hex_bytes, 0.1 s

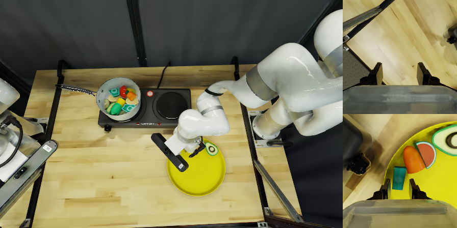R 64 844 223, 0 100 -1, 66 0 -75, 35. L -395 600 111, 0 100 0, 57 0 82, 59. Camera 886, 1 91 40, 100 -1 0

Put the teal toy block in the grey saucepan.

7FD8038268008008009E3800800800800800800541
